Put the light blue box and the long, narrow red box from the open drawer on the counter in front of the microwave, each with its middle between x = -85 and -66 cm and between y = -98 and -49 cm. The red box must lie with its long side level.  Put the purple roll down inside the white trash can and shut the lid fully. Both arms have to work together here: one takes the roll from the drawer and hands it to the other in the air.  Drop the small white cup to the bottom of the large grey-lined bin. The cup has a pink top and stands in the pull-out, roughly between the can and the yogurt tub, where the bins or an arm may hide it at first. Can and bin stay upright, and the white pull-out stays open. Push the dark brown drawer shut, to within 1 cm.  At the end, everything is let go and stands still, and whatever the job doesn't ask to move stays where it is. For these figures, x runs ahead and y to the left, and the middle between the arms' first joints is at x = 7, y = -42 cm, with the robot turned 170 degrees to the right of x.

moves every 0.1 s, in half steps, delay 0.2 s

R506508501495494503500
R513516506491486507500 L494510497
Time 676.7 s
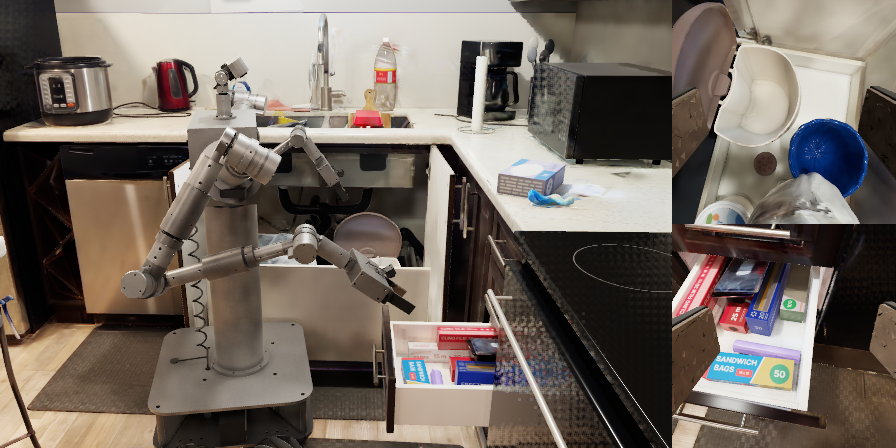C520 R544670572580560508513497401078e397649552 L509673797555583511516502401078e395665785

R523532509486472514495 L494510497
R533548513479460519495 L496506499
R541552512475456523492 L498506500
R543556510472454524493 L498506500
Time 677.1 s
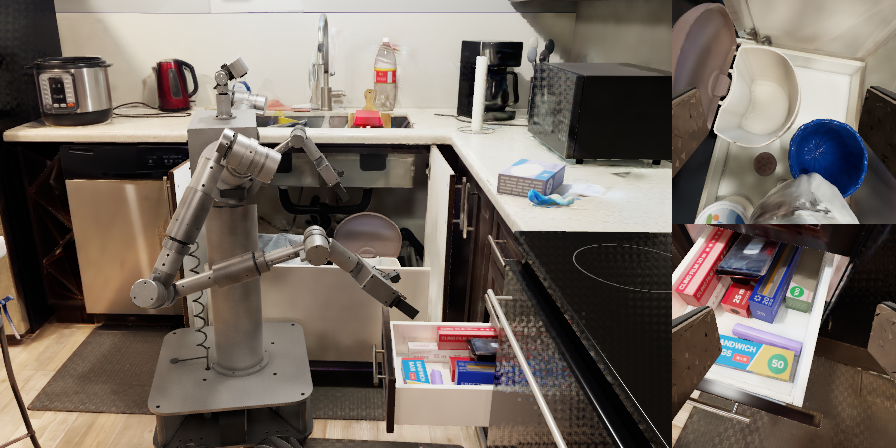C520 R546676573573567515527491404075e407652542 L509673797555583511516502401078e395665785

R545554512472452524492
R545554510472452524494
R543556508472452524492
R541556508472452524493
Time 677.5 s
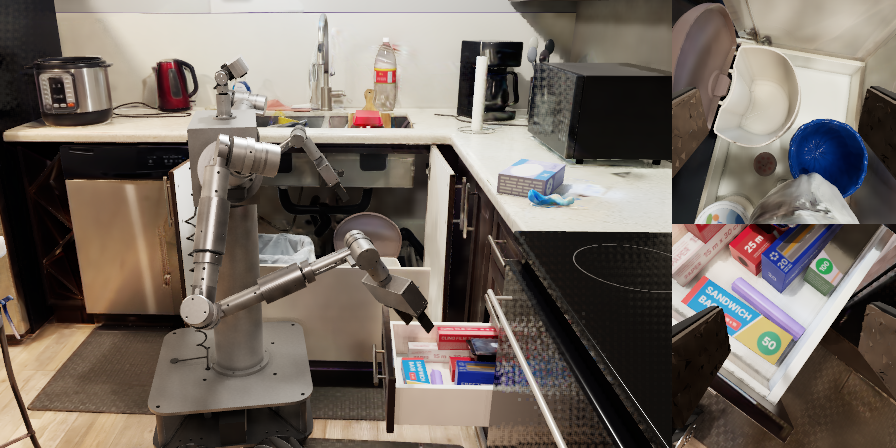C520 R554690575551583522560483422066e435654525 L509673797555583511516502401078e395665785

R545552508472452524492
R546552506472454524494
R548554507472454524492
R547558509472454524493
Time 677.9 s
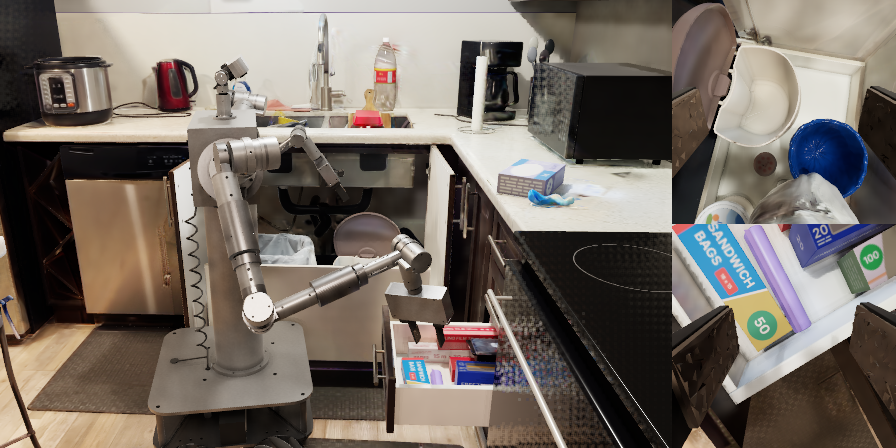C520 R561703577526595519587485453056e464652521 L509673797555583511516502401078e395665785

R553574508475458521493
R556590506477462519494
R546584501484478512500
R535574499493492503500
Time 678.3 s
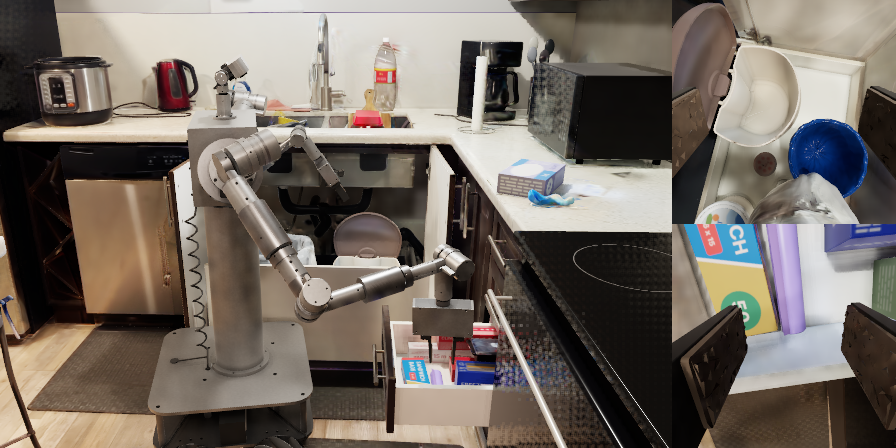C520 R569719578503600506599497487047e487650529 L509673797555583511516502401078e395665785

R524548499
R517530494
R513510496
R508498497
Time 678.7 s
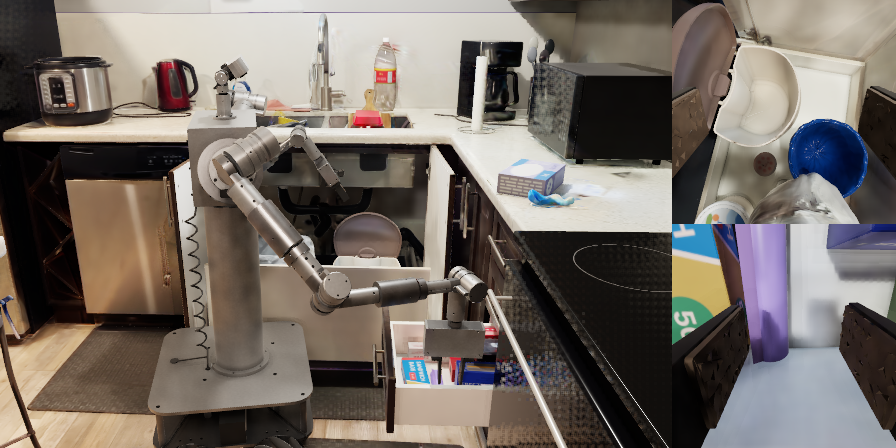C520 R574734579499600502600501494046e494651537 L509673797555583511516502401078e395665785

R509496495
R507496495
R505496497
R502498498
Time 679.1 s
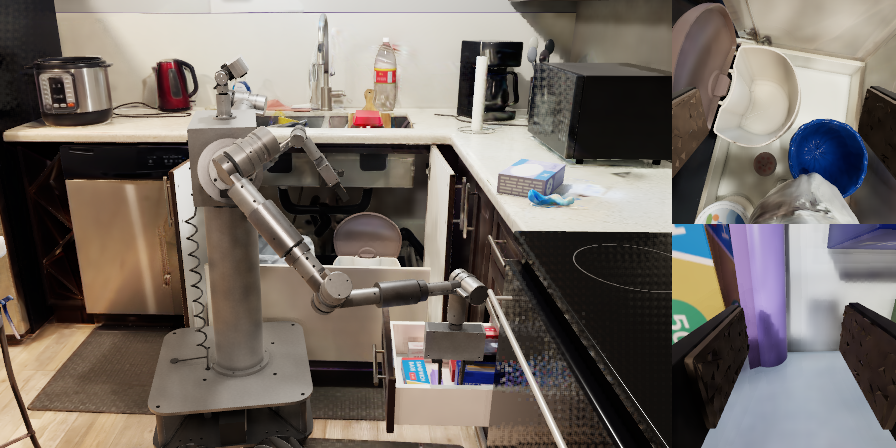C520 R575735579499600502600501494046e495651538 L509673797555583511516502401078e395665785

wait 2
R503512496
R501524494
R497530493
R494530497
R490524499
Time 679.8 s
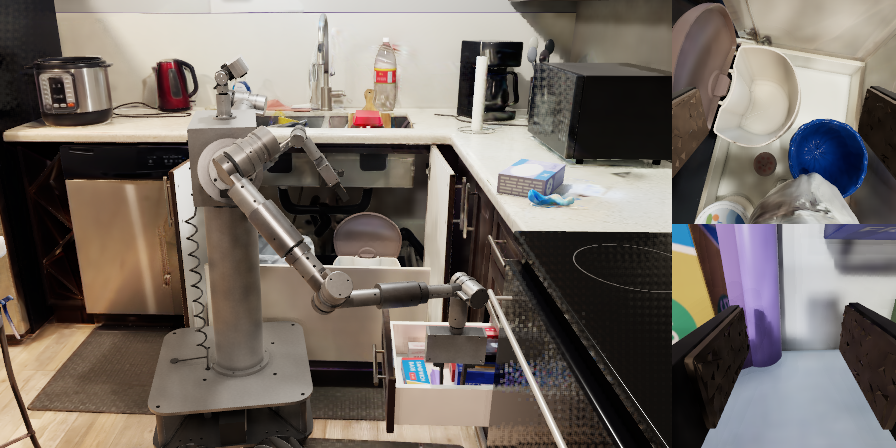C520 R576738578500600501600500494046e495651538 L509673797555583511516502401078e395665785

R486518500500500502500
R484518500
R484518502500500502500
R488522500
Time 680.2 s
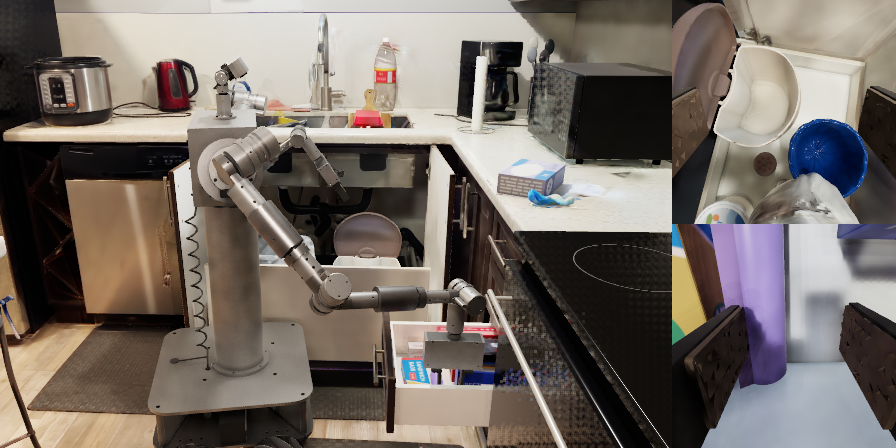C520 R574742579500600501600500494046e494652539 L509673797555583511516502401078e395665785

R494524501499500504500
R496524499
R500522500
R500512500500500502473
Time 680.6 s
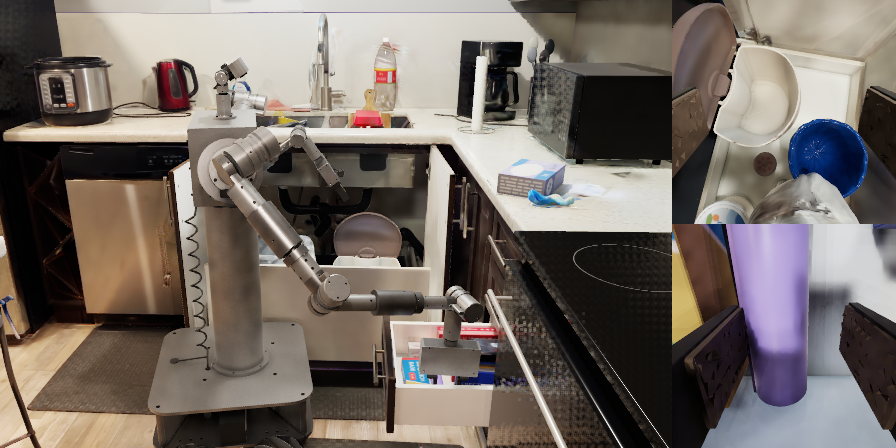C520 R572747578497600501600503494046e493653540 L509673797555583511516502401078e395665785

R500502502500500502473
R502500502502500500489
R500500500500500500491
R498500500500500500491
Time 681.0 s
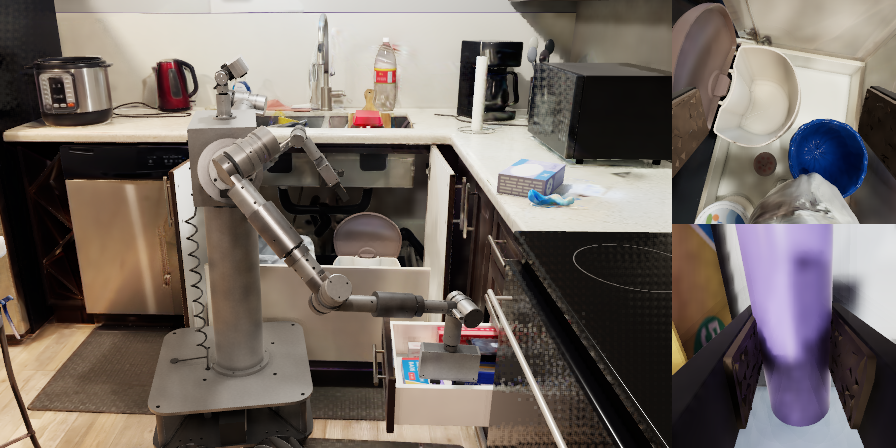C520 R571750578496600501600504494028e494653542 L509673797555583511516502401078e395665785

R500500500500500500491
hold
hold
hold
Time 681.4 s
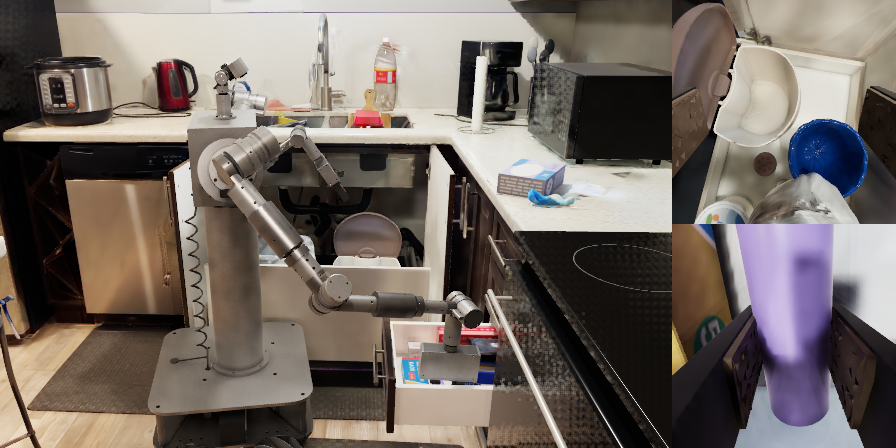C520 R571750578496600501600504494028e494653541 L509673797555583511516502401078e395665785

hold
R500482500 L504498484502506498500
R500464500 L508494471505514497500
R497438508 L514490441511528495500
R497412506 L520486418515540492500
R490392513 L524484400516548490500
R485380522 L527482395518550490500
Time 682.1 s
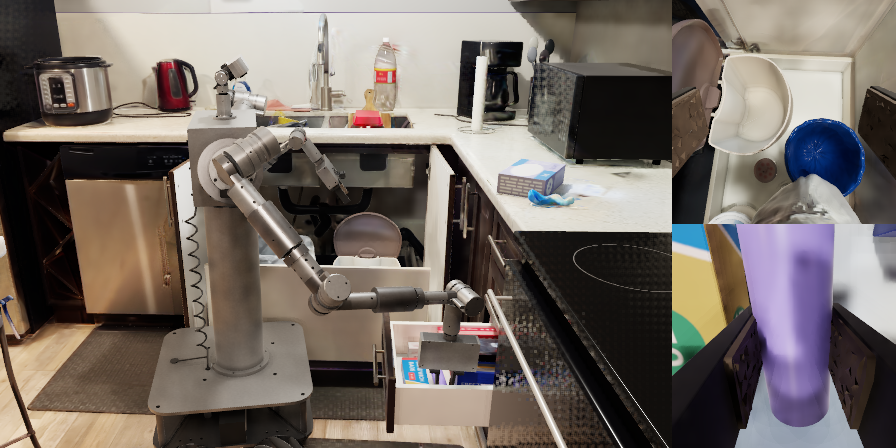C520 R571740579496600500600504495028e494652539 L511672787558581507501508400078e394664786

R483378536 L528480389520550491495
R484382544502498498490 L528480391520552489495
R480394568502494498490 L530480389518552488500
R478408586502492498490 L530480391518550488500
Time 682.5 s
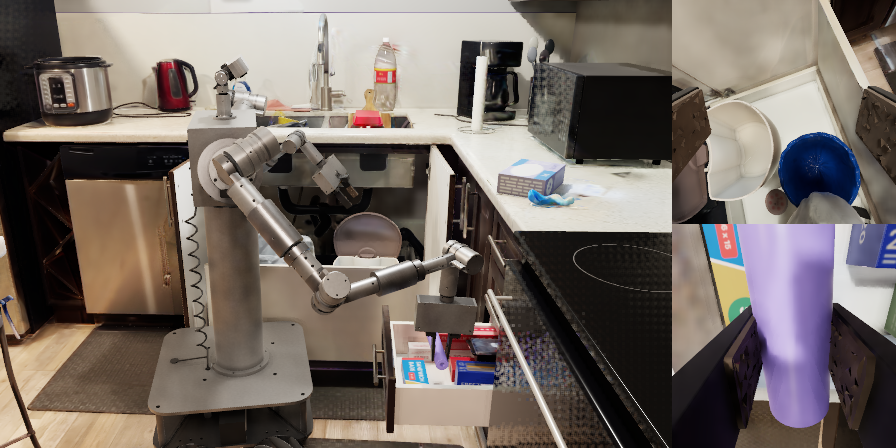C520 R567715585496600501600504495028e496649536 L517668764565576494466522409075e399664791

R477426602504490499490 L530478389520552489495
R476440614506490499490 L530478391520552489500
R477448620507490497490 L530478389518552488500
R475454622505488497490 L530476387518552488500
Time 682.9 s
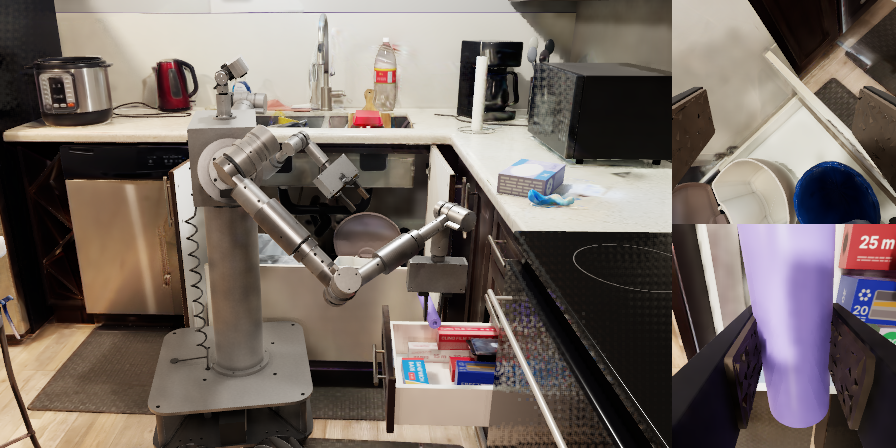C520 R563696603497600503600503500028e502648544 L523663740566572479437538433071e415665797

R475454620504488499490 L532480385518548488500
R477452622506488499490 L535482384516546490500
R479460602504490499490 L537486384513540492500
R482468582504492499490 L539492382511532492500
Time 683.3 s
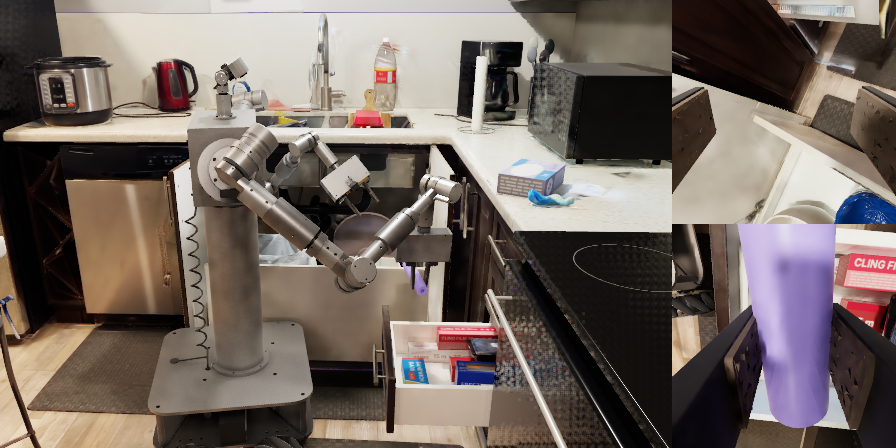C520 R558685629498600507600501509028e508648559 L529660716561571465421551467070e438664796

R488478559502494498490 L541498385509524493495
R493486537 L541500393505518495495
R497492518 L535504408502512498500
R499498504 L531506426
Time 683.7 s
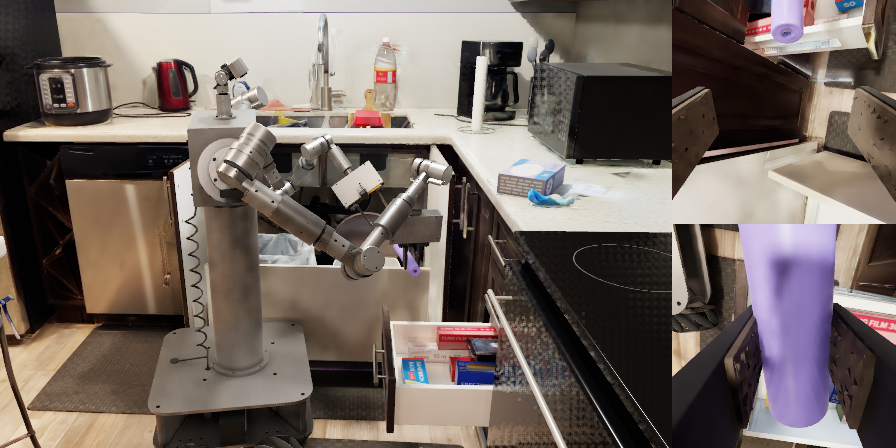C520 R554679645498600510599500514027e512646571 L538660692556572458418557489066e458660786

L519502448
L513502467
L506502485
L501498496
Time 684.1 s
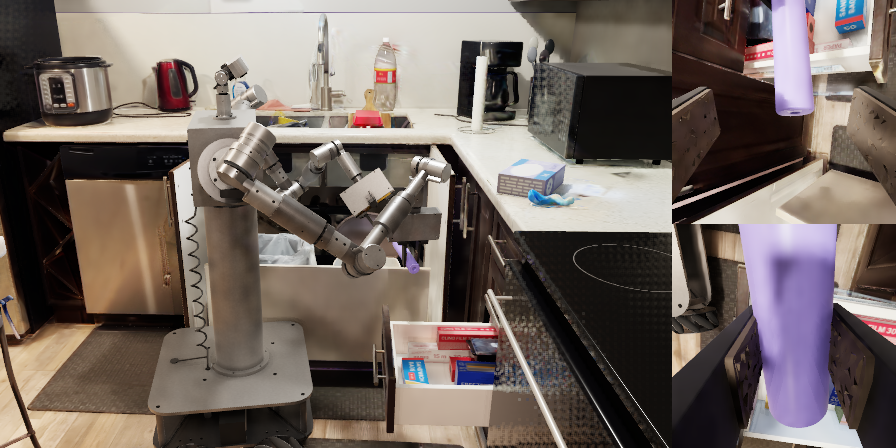C520 R554679646498600510599500514027e512646572 L543662678554572456418557493066e465658777

hold
hold
L505512491502498498500
L509524481504494499500
L516540472504492501500
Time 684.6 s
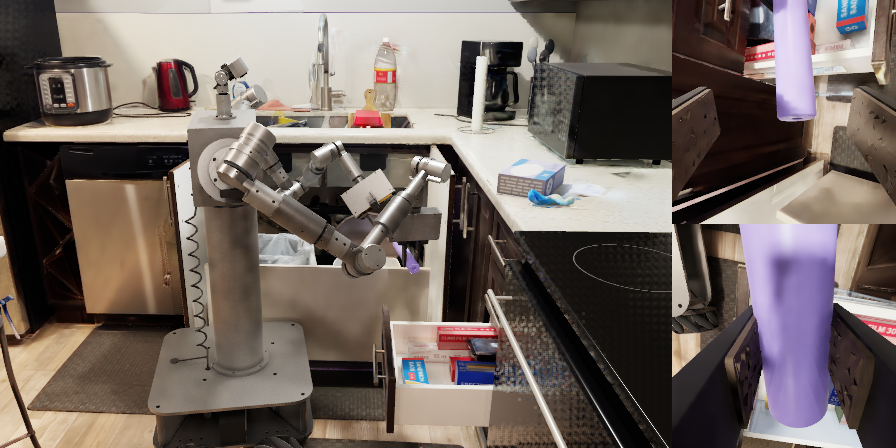C520 R554679646499600509599500514027e512646572 L544662677554572457418557493066e466658775

L523552465504490501500
L527548469504494501500
L526538475
L522530485
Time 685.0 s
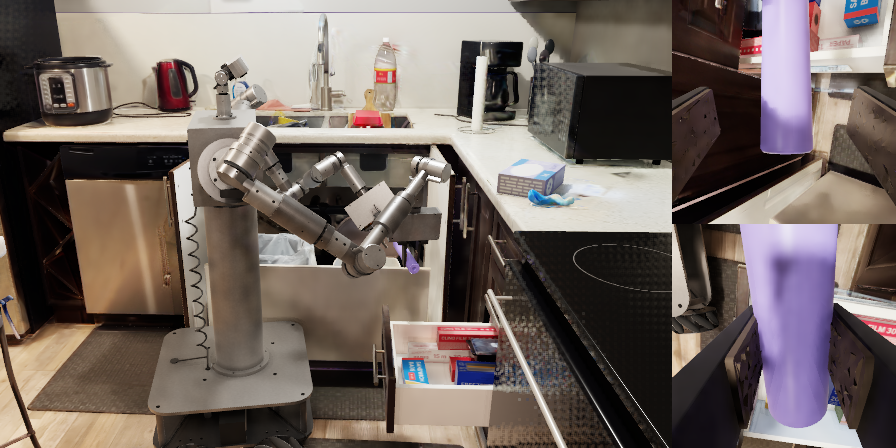C520 R554679646499600509599500514027e512646572 L547671671556574462419557490066e466658770

L518522490
L509510495500500500460
L500502498500500500460
L500500498500500498472
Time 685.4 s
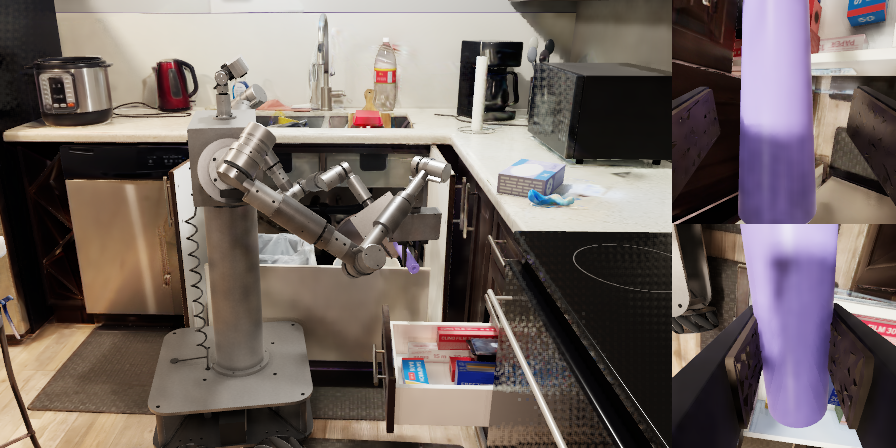C520 R554679646499600509599500514027e512646572 L551677668556574463419557490056e467657768

L500500500500500500488
L500500500500500500491
L500498500500500500491
L500500500500500500491
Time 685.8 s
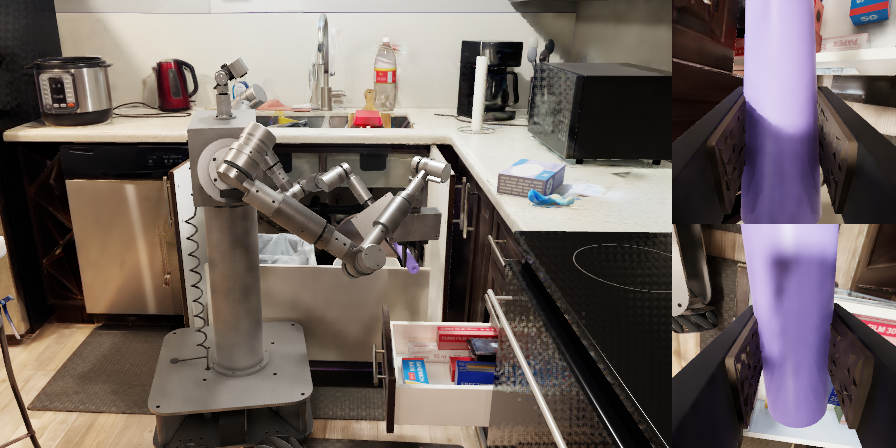C520 R554679646499600509599500514027e512646572 L552677668557574463419558490028e467657768

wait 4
R500500500502500500532
R500500500502500500532
R500500500500498500516
hold
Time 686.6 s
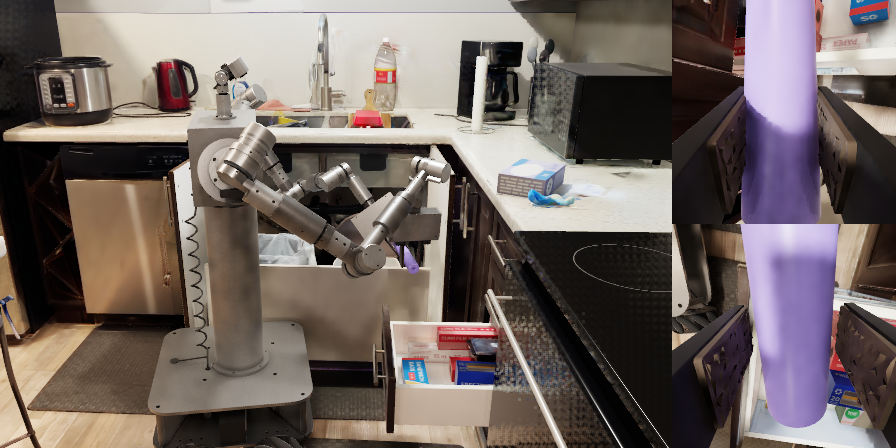C520 R554679646499600509599500514042e512646572 L552678668557574463419557490028e467657768

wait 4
R501484496 L496498516
R501470490 L494496531
R504466484503508496500 L487494565
R507462481505516495500 L481490594500496502490
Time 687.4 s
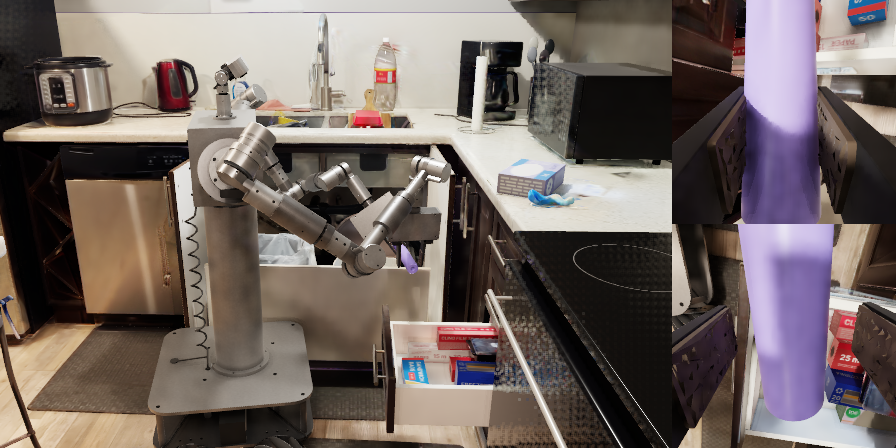C520 R554678646498600509599501514059e512646572 L551677669556574463419557490027e466658770

R506486483511530492500 L478498612497482510490
R508508487516540486500 L477506622494472517490
R508520487516544484500 L481514617492462525490
R508528485518548484500 L483516605490454529490
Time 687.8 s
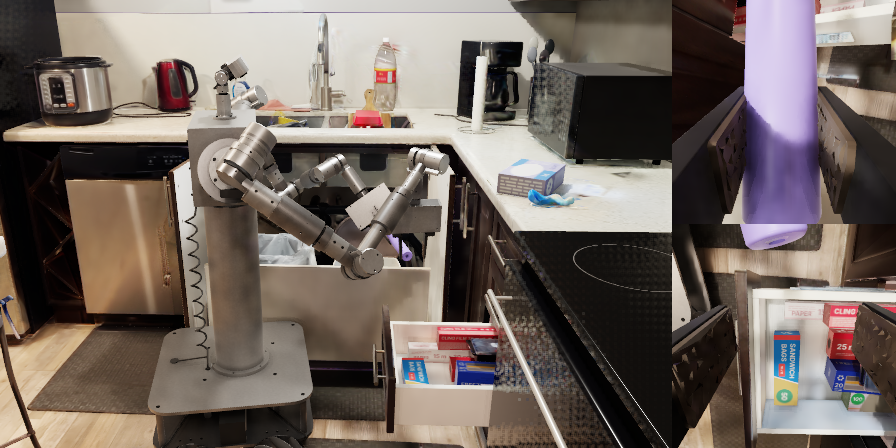C520 R555671643504599514600496502059e512646570 L548676685556575465418555485027e460660780

R508528485518550484500 L484518597490452529490
R508528487518550484500 L483518593490454531490
R506530487518548484500 L485516593490454531490
R506530485518548484500 L485516591490454529490
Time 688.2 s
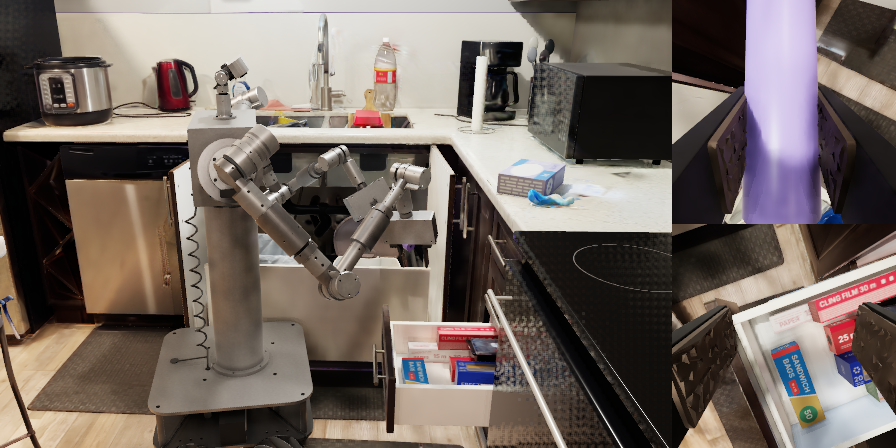C520 R558677640525594522590485460059e496657562 L544679712548585478419533451027e453664782

R506530485519550482500 L485516593490452529490
R506528485516550484500 L483516593490452529490
R508530485516550484500 L482518596490452527490
R506528487518548484500 L484522601490450525490
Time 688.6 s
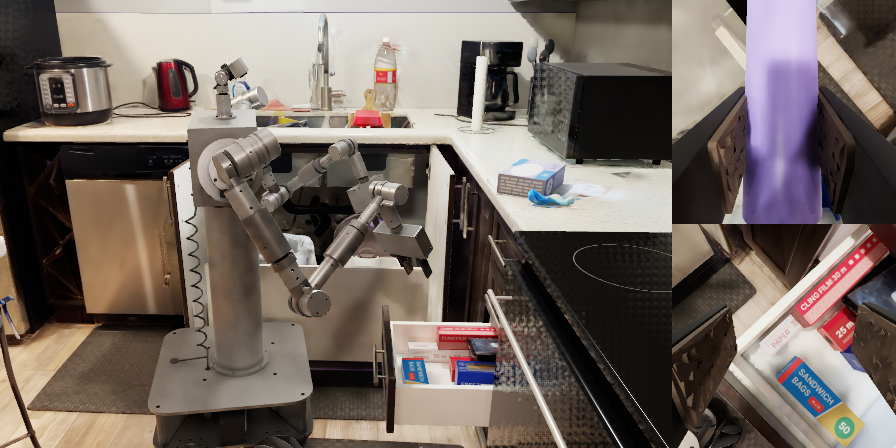C520 R561682637546586522566484426059e479665560 L540682733535593486438512423027e450665780

R506530485518548484500 L481526604491448521490
R506530485518550484500 L480530612491448519490
R508540487516546484500 L478536616494448515490
R514550490516544484500 L478540616497448510490
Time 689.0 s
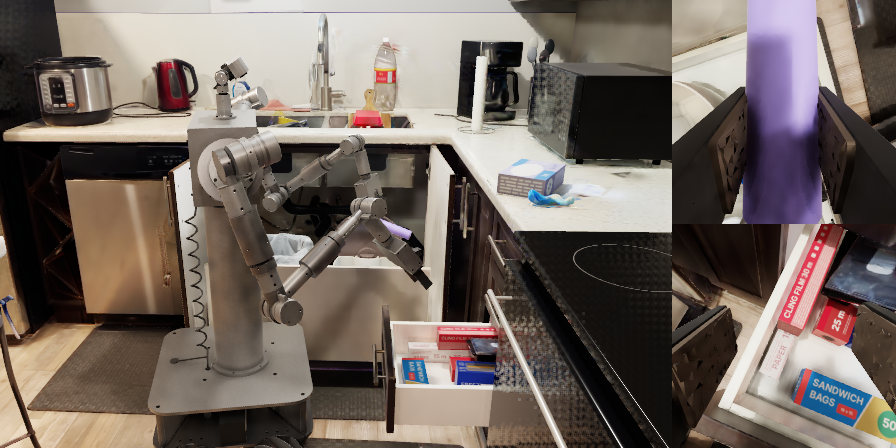C520 R563688634563577512531490405059e462669563 L537687754523597489471496404027e448666781

R520574491514534490500 L474544613497452506490
R527590494509524491500 L474546613498452502490
R525582495505512495500 L474550613500454500490
R521574497 L472554613500454500490
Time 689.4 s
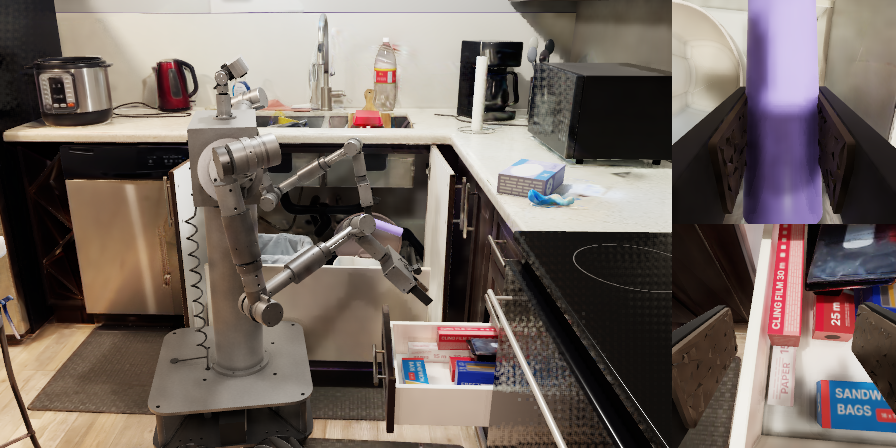C520 R567701631572569500501500400059e450671569 L532695779519598494509492401027e440668784

R516552498 L477566602500460502490
R510532499 L481580592500468502490
R504514501 L488594573500478500490
L490604555502488500490
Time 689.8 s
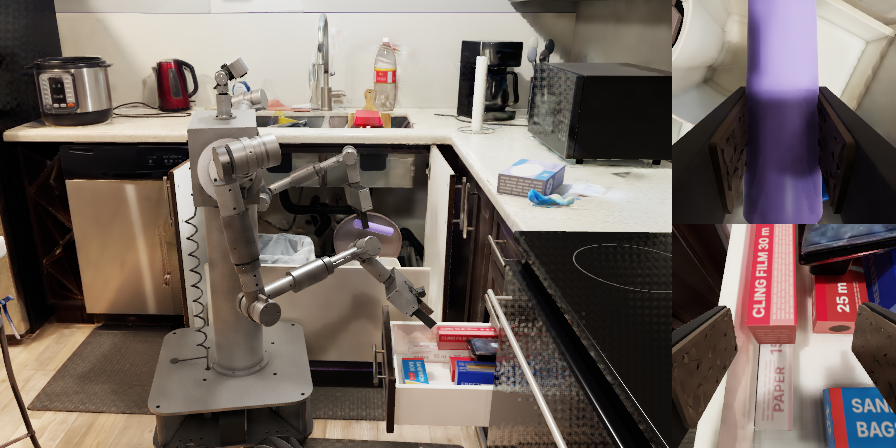C520 R570715630573569498497501400059e449671569 L528708801520598500539491408027e431669787

L493592537
L496578526
L498554514
L499532508
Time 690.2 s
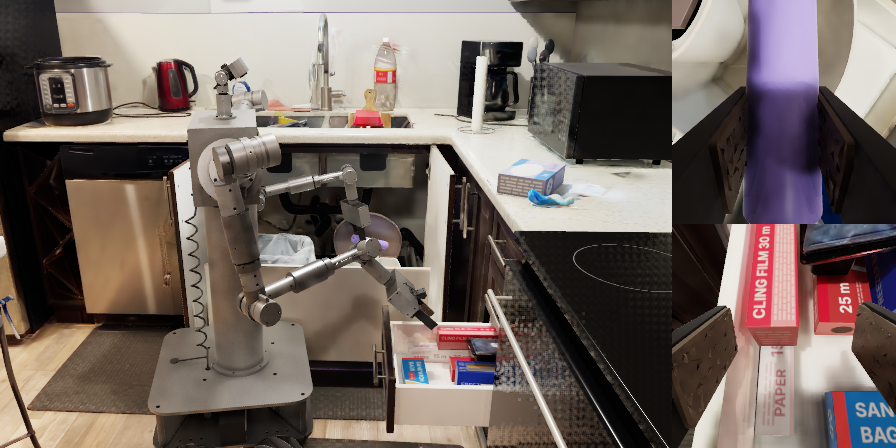C520 R571716630573569498497501400059e449671570 L526729812519598502547492412027e425669788

L499514504
L500504502
hold
hold
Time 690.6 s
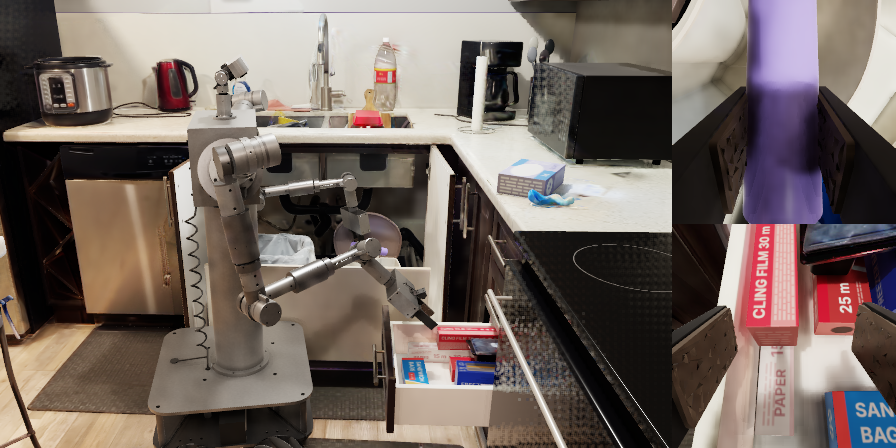C520 R571716630573569498497501400059e449671570 L526735814519598502548493412027e424669788

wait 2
R502518498 L500516502
R502534498 L499532504
R504550499 L499562508
R507562497 L501588510
R503550496 L499600510
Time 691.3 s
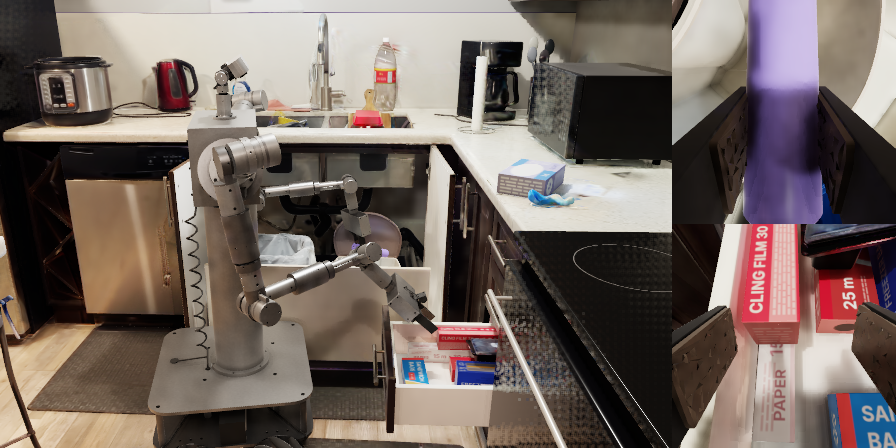C520 R572721630573568498497501400059e449671570 L527740815520598502547492412027e425669788

R502534498 L498600512
R506520501 L501594508
R508508499 L503588507
R510502499 L501586504
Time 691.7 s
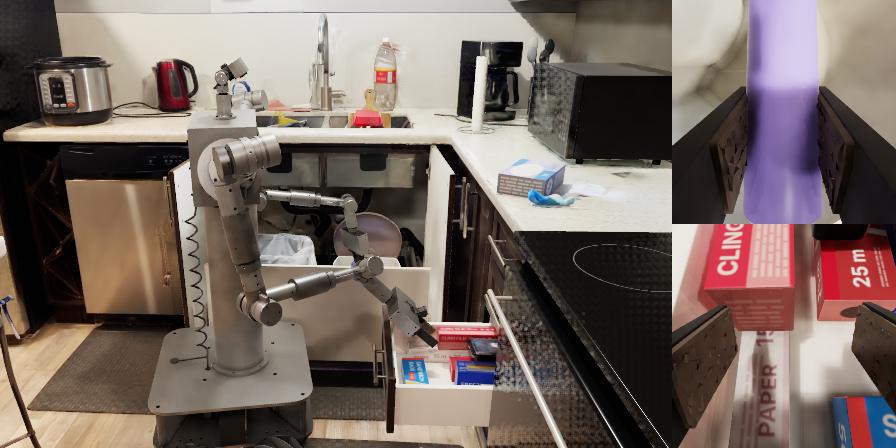C520 R572731629573569498497500400059e449671570 L526761817520598503548493412027e426669788

R512502500 L501584504
R508502497 L504584503
R505500495 L500586502
R503500490 L502570502
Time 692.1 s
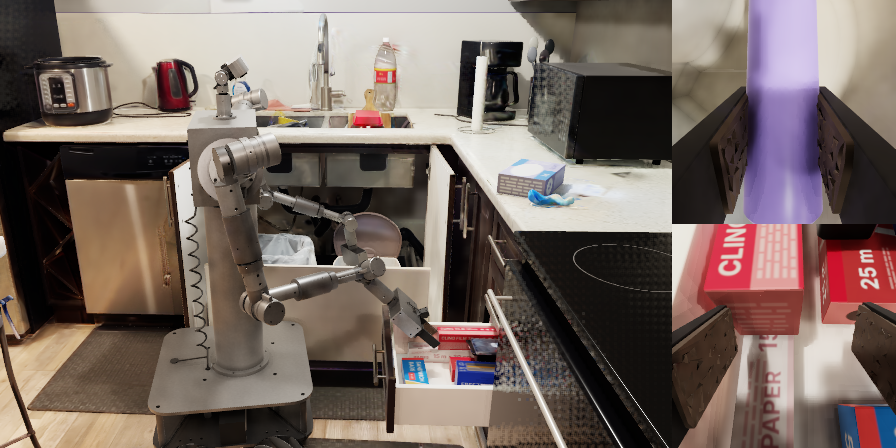C520 R574731630573568498498500400059e451671570 L526780818519598503548493412026e433668789

R506500487 L506556501
R506500489 L504542501
R505500493 L502532500
R496500499 L504526501
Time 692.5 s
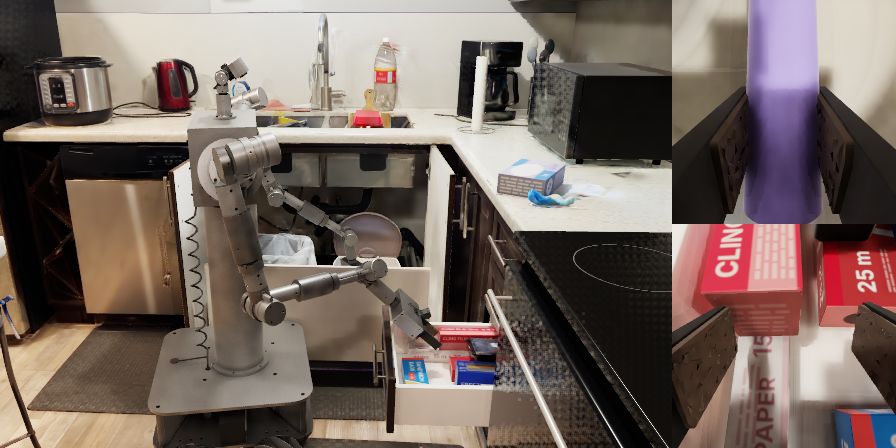C520 R575732629573569499497501400059e451671569 L526795819519598503548493412026e442666791

R489500505 L500522500
R492500513 L502512500
R497500520
R499500524
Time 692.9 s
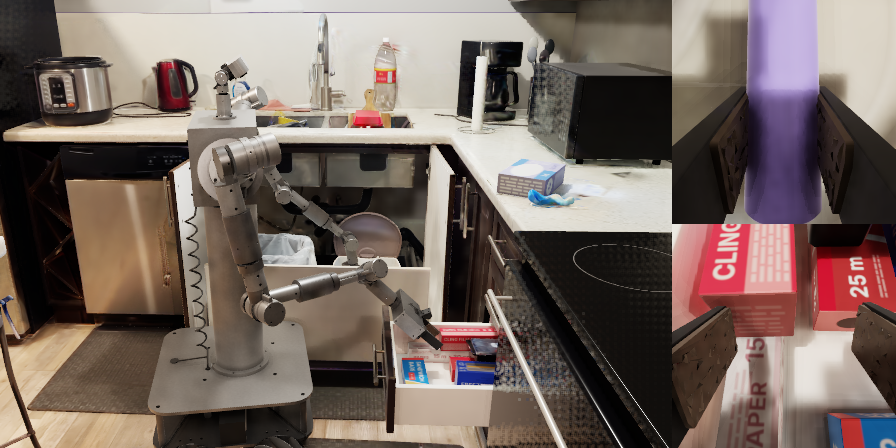C520 R575731628573568498497501400059e451671569 L528799820521598503547493412026e449664792

R499500522
R500500512
hold
hold
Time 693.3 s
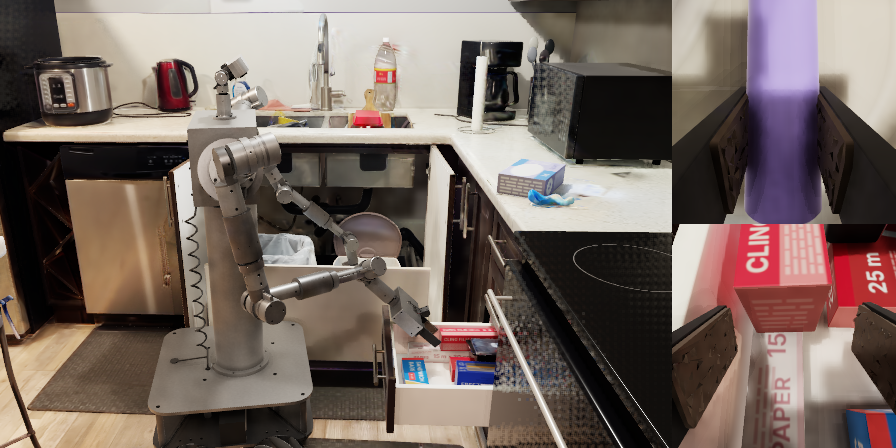C520 R575731632573568499497501400059e451671572 L528800820521598503547493412026e450664793

hold
R512502500 L500500500500500500522
R524502499 L500500500500500500522
R535502499 L500500500500500500509
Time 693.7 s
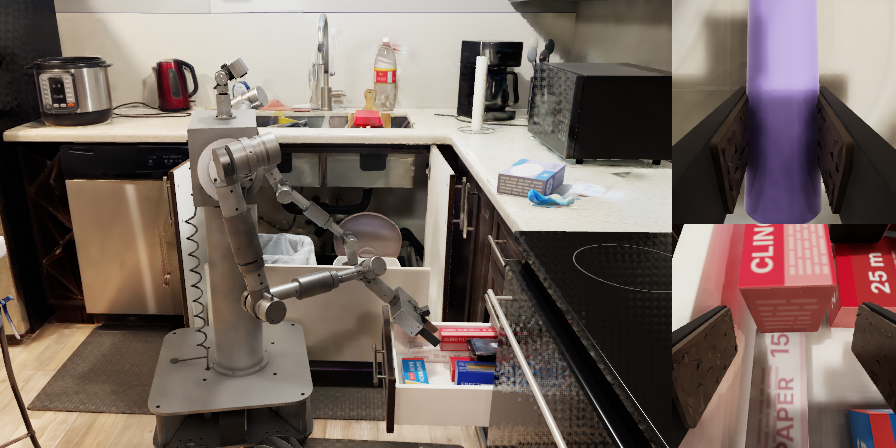C520 R575731632573568499497501400059e452671572 L528800820521598503547493412033e450664793

R539504497
R540504500
R540504500
R534502501 L500484500
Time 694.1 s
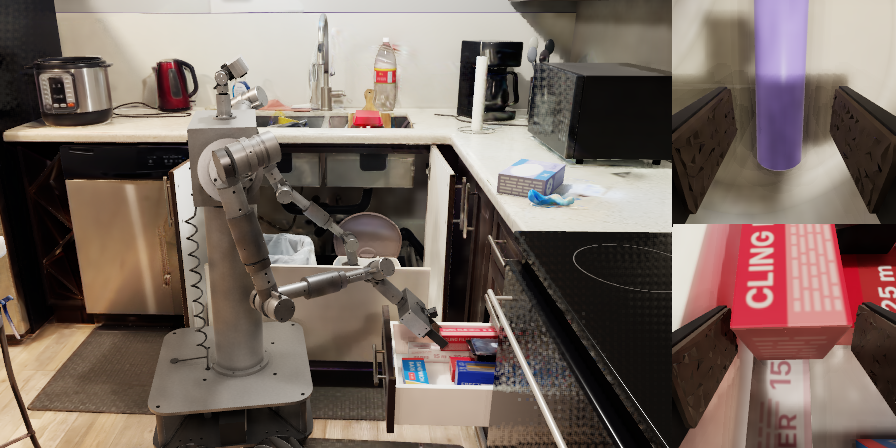C520 R581733632573569498497500400058e457670574 L528800820521598503547493412048e449664792

R526502500 L500468500
R516500504500500500486 L498450500
R507500509500500500486 L496434497
R503500510500500500481 L492412497
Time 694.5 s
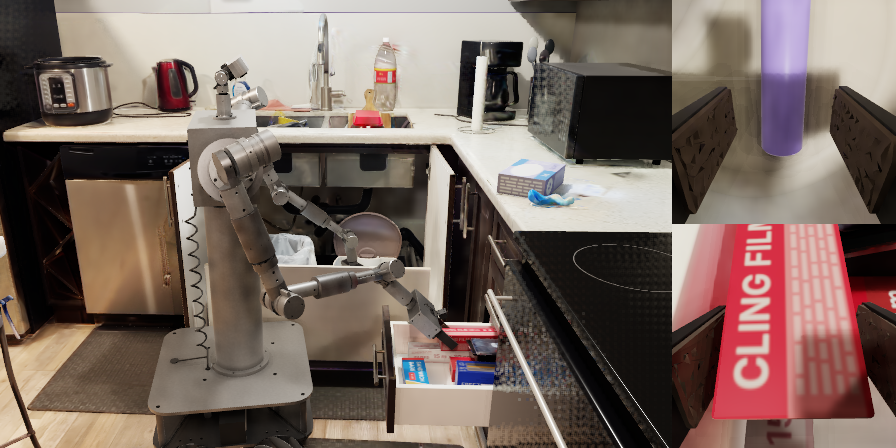C520 R588734632573569498497500400054e463670575 L527795820520598503548493412048e444666792

R501500508500500500484 L494392497
R499500504500500500486 L493388495500500502495
R500498502500500500487 L493386495500500500495
R500500500500500500487 L495384493500500500485
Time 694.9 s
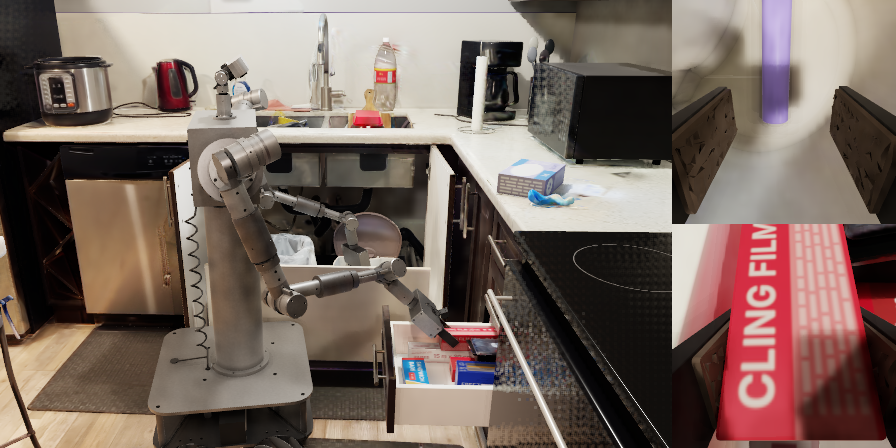C520 R588734633573568498497500400043e464670576 L527774819520598502548492412047e432668790

L495382493500500500486
L499384494500500500479
L497388492500500500483
L497408493500500500487
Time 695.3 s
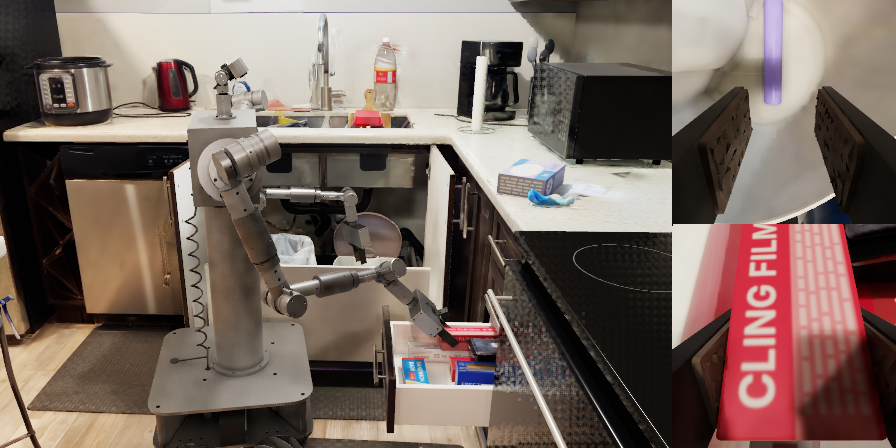C520 R588734633573568498497499400043e464670576 L527749818520598503547493412026e425669789

L501424496500500500491
L501448496500500500492
L498470498500500500494
L500486498
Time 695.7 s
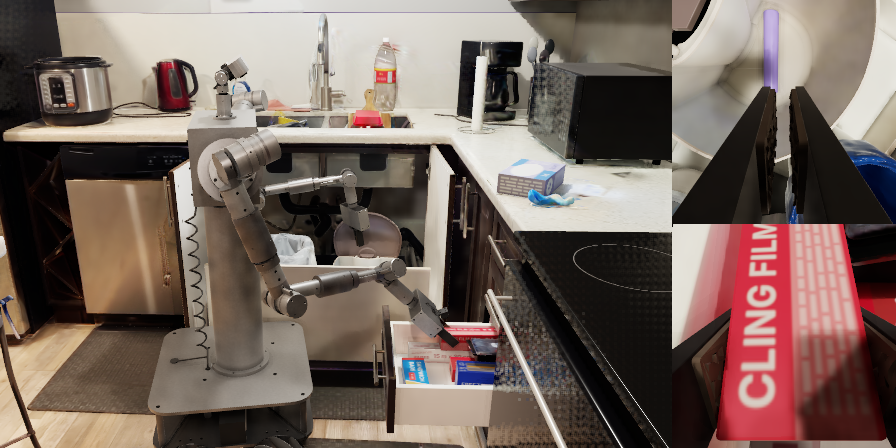C520 R588734633573568498497499400043e464670576 L526731816519598502547493412003e424669790

hold
hold
hold
R490486501500500502490 L497494504502492498500
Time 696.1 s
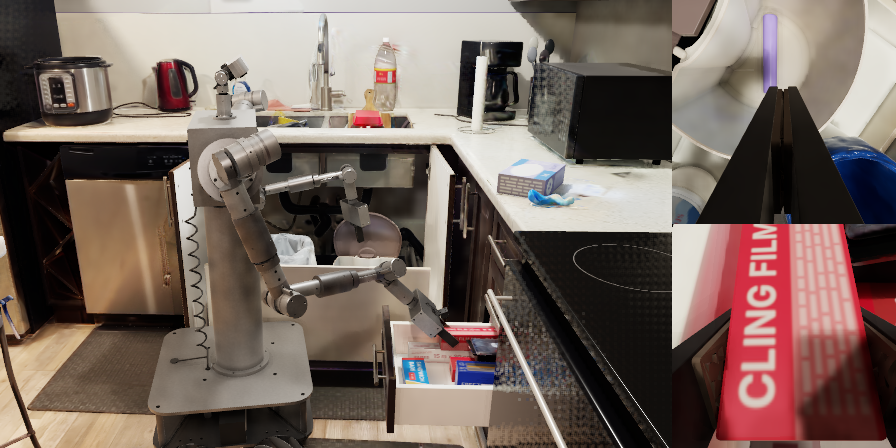C520 R588734633573568498497499400043e464670576 L526728816520598502547493412000e424669790

R480472501499500506490 L495488507507484497500
R451470501501500508490 L490476515515470494500
R427470502501500510490 L483470518519458493500
R419466503500500512490 L481466522521454491500
R415466502500500514490 L481462522524452489500
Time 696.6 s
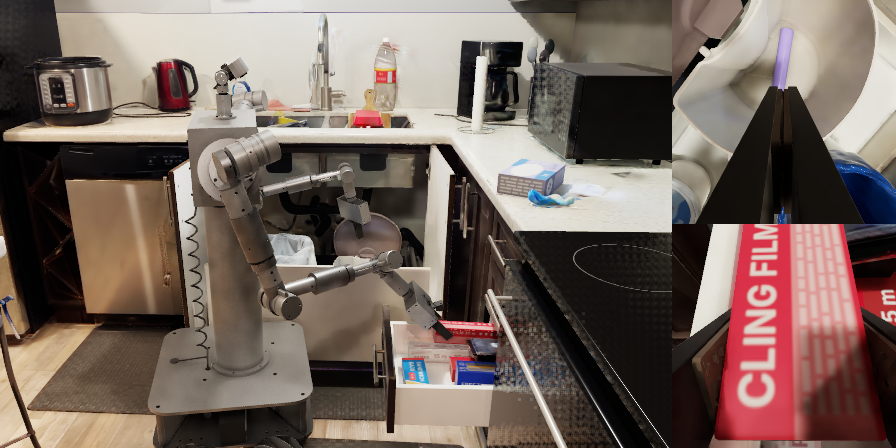C520 R584728634570571498497501400042e461670576 L525724818522597511559496419000e423669787

R421454501501500518490 L479462521526450490500
R429438502501500524490 L479462521524448489500
R426430506501500524490 L481460522524450489500
R423424503503500525490 L481458523526450490500
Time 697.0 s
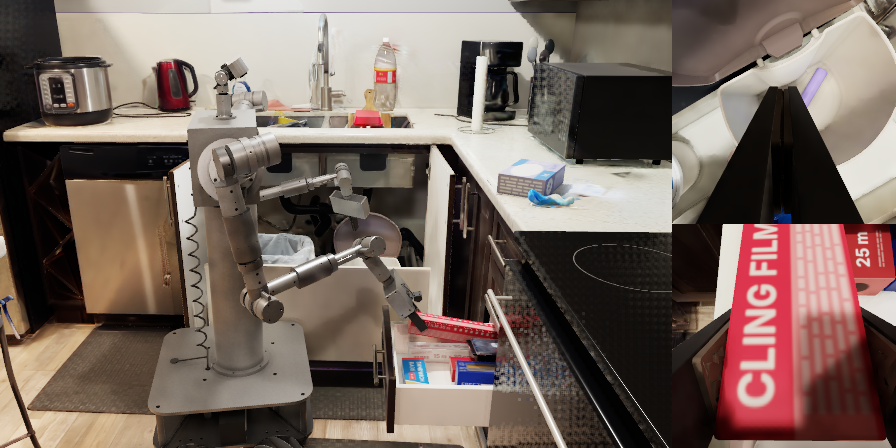C520 R565721634561579498497500400042e450671575 L521717823520591536585502447000e420670778

R413422504501498520490 L484462540526456490500e517500508
R408420507500498514490 L486468557523462491500e516498527
R426406508499490504490 L490480587521478495500
R444392512501482496490 L494488612519492497500
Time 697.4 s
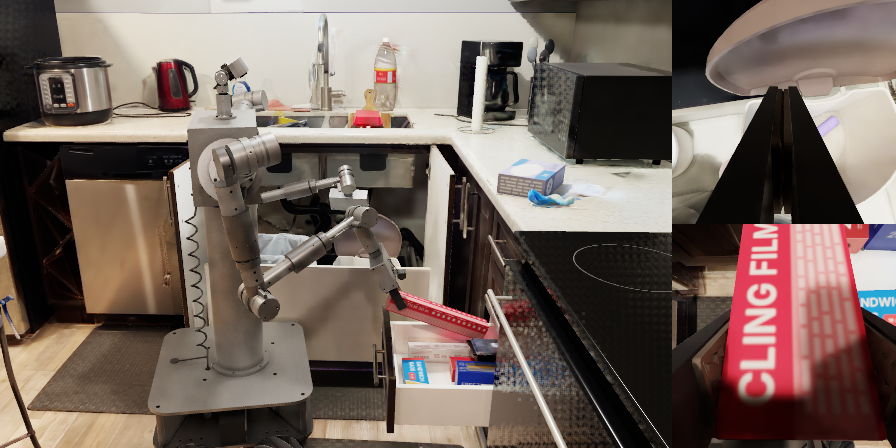C520 R546702635545589499498500400042e448670581 L516707830509580559599500486000e423671774

R464382513503478490490 L495494604514498498500
R476378515504474486490 L496496588512500500500
R490376517504474484490e555498510 L498496560508500501500
R498376516505474482490e570494518 L499498538506500501500
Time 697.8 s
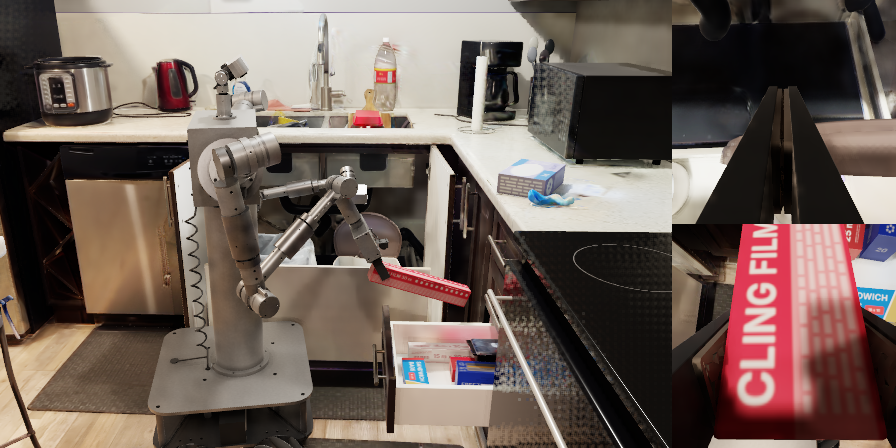C520 R535679637548587506512501401042e448670584 L515704851506572569600499493000e424670783

R512372514507472481490 L499514520
R520374515508470483490 L501528508
R526372516509470481490 L499542504
R530374514511472481490 L499548504
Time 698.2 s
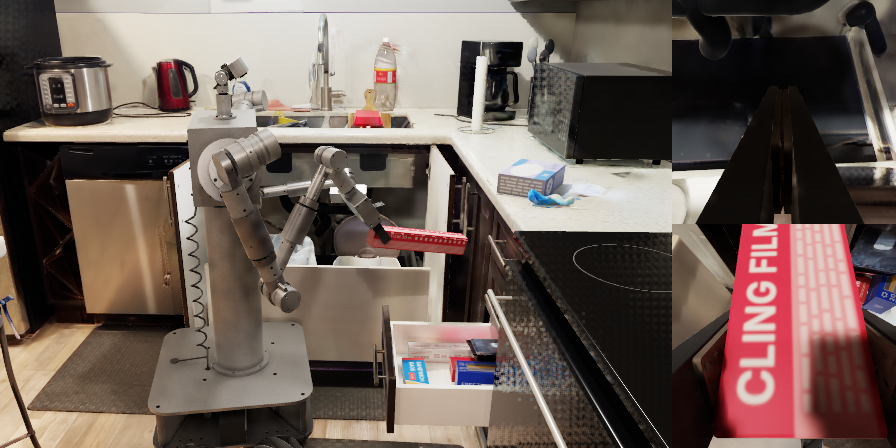C520 R535652641555581521533502406042e462668589 L515706858506569572600499492000e423669786

R534372515511470481490 L497532479494500501500
R534376517511470481490 L496512455488500500500
R550384521510472483490 L499510439486500500500
R563390525508474483490 L500510429484500500500
